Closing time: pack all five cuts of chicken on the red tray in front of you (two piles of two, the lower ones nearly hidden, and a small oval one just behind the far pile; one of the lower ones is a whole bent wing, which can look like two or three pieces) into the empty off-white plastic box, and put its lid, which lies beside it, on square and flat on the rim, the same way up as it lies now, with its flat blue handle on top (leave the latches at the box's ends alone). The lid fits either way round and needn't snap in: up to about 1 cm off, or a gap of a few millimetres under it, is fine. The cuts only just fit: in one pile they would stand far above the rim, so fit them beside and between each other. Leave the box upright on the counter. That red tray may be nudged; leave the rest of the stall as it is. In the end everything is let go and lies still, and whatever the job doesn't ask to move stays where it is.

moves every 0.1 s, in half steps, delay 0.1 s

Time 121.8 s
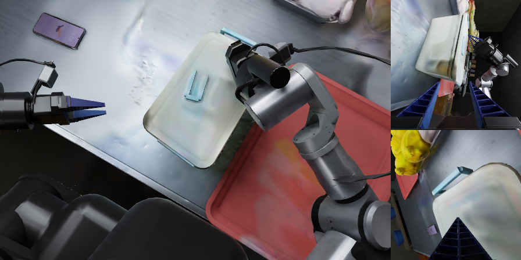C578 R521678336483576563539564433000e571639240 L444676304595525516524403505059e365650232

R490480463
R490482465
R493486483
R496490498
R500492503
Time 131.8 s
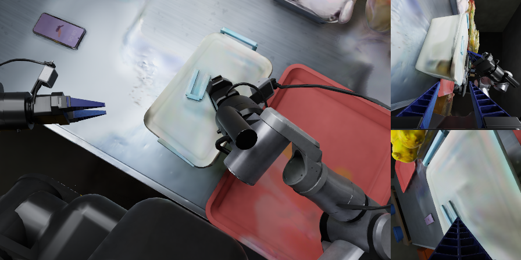C578 R512677315483576563539564434000e576641234 L444676304595525516524403505060e365650232

R552486477
R546486482
R534486485
R517490493
R504492502
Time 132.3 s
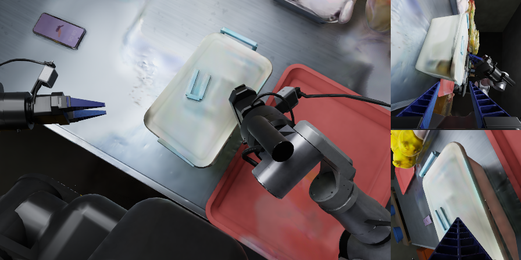C578 R522676310483576563539564433000e583640226 L444676304595525516524403505060e365650232

R496492505
R498492504
R498492504
R495492504
R497494502
R498496501
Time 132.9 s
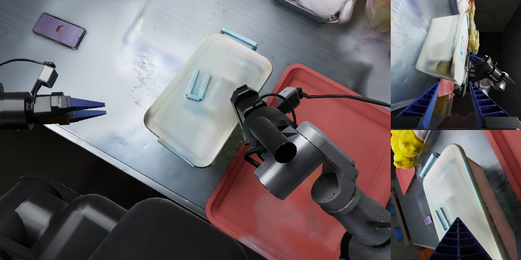C578 R522675310483576563539564434000e583640225 L444676304595525516524403505060e365650232

hold
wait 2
R519500509
R539500516
R568502525
R579502532
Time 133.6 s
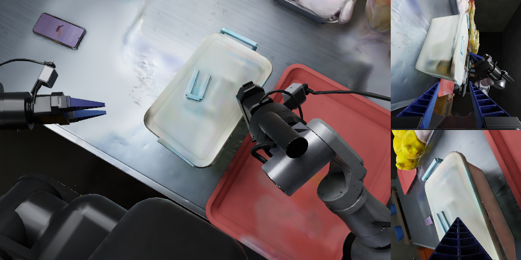C578 R528675313482575564540565435000e584640223 L444676304595525516524403505060e365650232

R588502533
R586502534
R571512533
R557520531
R539528526
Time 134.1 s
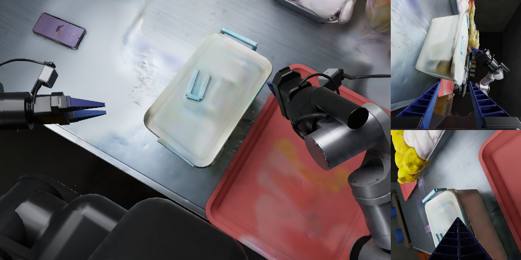C578 R547676322483575564540565435000e586639220 L444676304595525516524403505060e365650232

R529532523
R513536511
R503538500
R493526500
R490514503
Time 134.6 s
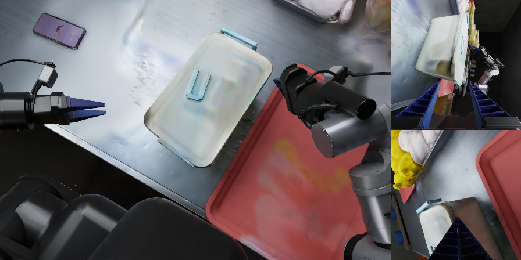C578 R551683325483575564539565434000e585642221 L444676304595525516524403505060e365650232

R491506504
R494504505
R495504504
R494502502
R494502502
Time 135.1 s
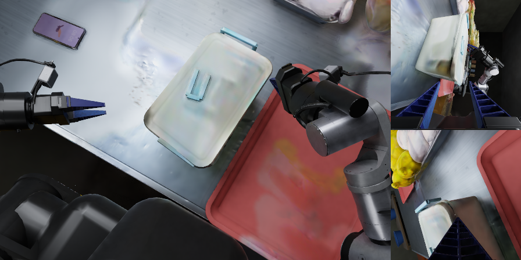C578 R549684326483575564539565435000e584643222 L444676304595525516524403505060e365650232

R492502503
R494504502
R495504504
R496504501
R497504500
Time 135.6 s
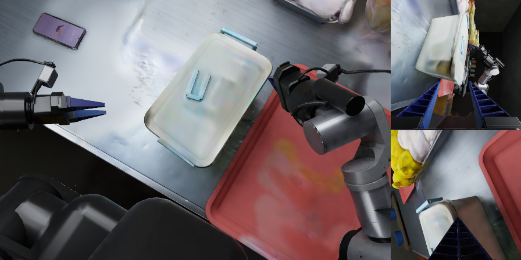C578 R548683327483575564539565435000e583643223 L444676304595525516524403505060e365650232

R498506497
R498506497
R498504497
R498504497
R499504498
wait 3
R497502500
R496500501
R497500502
R495500504
R495498504
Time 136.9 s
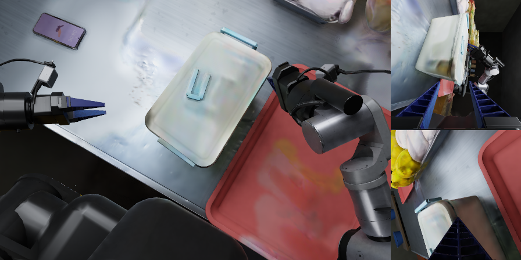C578 R547684327483575563539564434000e583643224 L444676304595525516524403505060e365650232

R497498502
hold
R501496502
R501496502
hold
R505486496
R511476492
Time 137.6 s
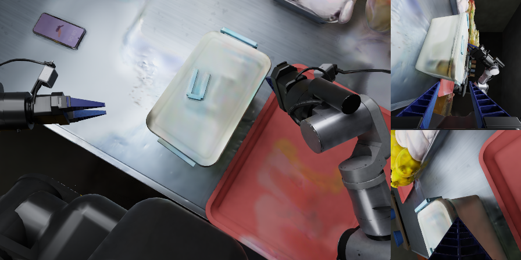C578 R546684327482575563539564434000e583642224 L444676304595525516524403505060e365650232

R505466489
R493464487
R470476482
R456490477
R427498464
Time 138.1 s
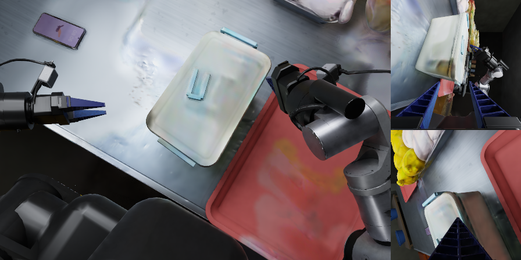C578 R542677323482575564538565434000e584640224 L444676304595525516524403505060e365650232

R409502452
R399502449
R403502451
R426500462
R446502473
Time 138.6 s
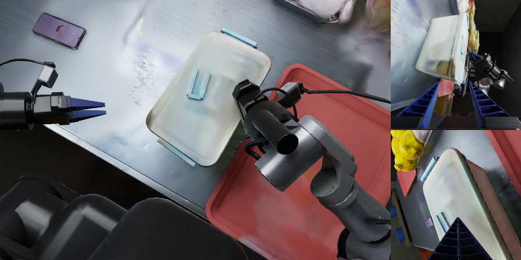C578 R520677312482575564539565434000e582642226 L444676304595525516524403505060e365650232

R472510485e489520508
R483520490e491524501
R495518496
R498512497
R499510498
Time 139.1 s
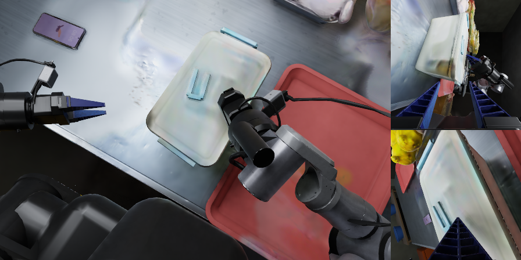C578 R516679310483575564539565435000e580645228 L444676304595525516524403505060e365650232

R499510498
R500510497
R501512494
R503512493
R504512495
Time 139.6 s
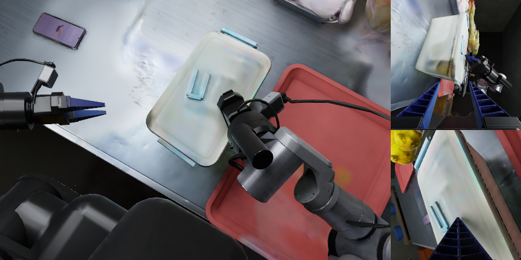C578 R515681310482575564539565435000e580646227 L444676304595525516524403505060e365650232

R504512495
R504510495
R504508495
R503506498
R503506498
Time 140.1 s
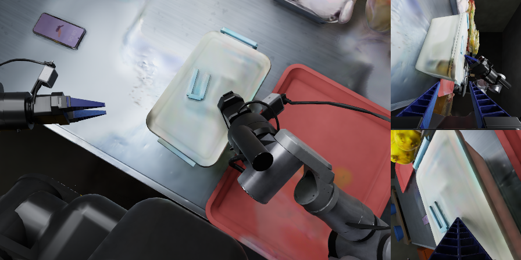C578 R516682309482575564539565435000e580646227 L444676304595525516524403505060e365650232

R502504499
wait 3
R503486500
R501468502
R512450499
R518438494
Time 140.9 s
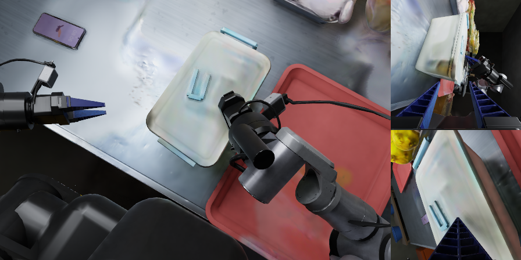C578 R516679308483576562539563433000e581644226 L444676304595525516524403505060e365650232

R539440479503500500516
R551442465504498502516
R568454454504500499540
R572460446504500499533
R571466444503500500540
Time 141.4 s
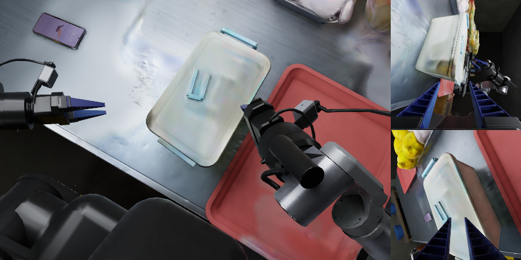C578 R532667297482576562540564434043e589636213 L444676304595525516524403505060e365650232

R570466447504502502533e525486408
R555472460504502502535e515492428
R539478472503500500521
R518486487503500500509
R504490499
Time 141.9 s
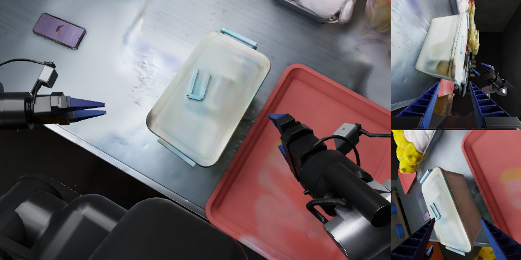C578 R544662287482576563539564434089e594633196 L444676304595525516524403505060e365650232

R497492502
R498492504
R498492504
R498494504
R498494504
R498496501
hold
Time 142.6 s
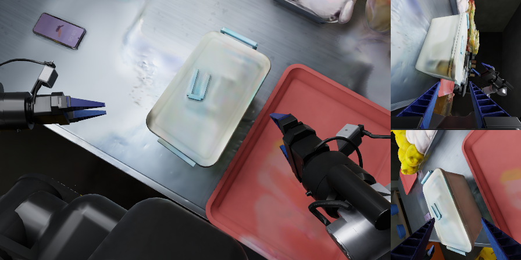C578 R544661288482575564539565434090e594633195 L444676304595525516524403505060e365650232

hold
hold
hold
hold
hold
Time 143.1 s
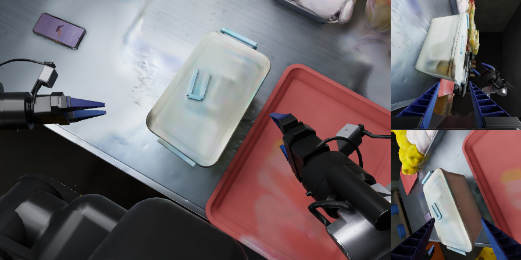C578 R544661288482575564539565435090e594633195 L444676304595525516524403505060e365650232

hold
hold
hold
hold
hold
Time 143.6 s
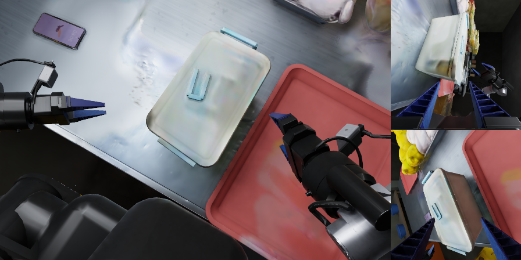C578 R544661288482575564539565435090e594633195 L444676304595525516524403505060e365650232

hold
hold
hold
hold
hold
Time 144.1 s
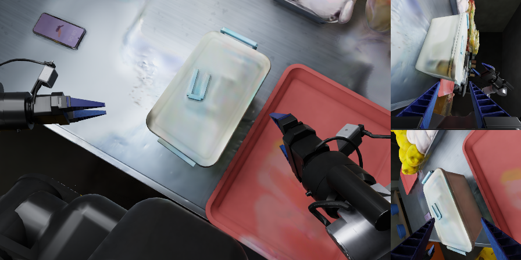C578 R544661288482575564539565435090e594633195 L444676304595525516524403505060e365650232

done
